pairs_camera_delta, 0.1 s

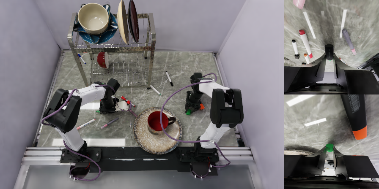R 280 94 1033, -4 48 87, 97 23 -8, 25. L -212 98 1018, 5 52 85, -1 85 -52, 26. Camera 956, 2 -51 -86

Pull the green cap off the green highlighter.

R: position x=+5 y=+21 z=+0 rotation rx=-3.0 ry=+1.1 rz=-0.5 grip=-25 | L: position x=-8 y=+4 z=+10 rotation rx=+0.5 ry=-1.9 rz=-0.3 grip=-26
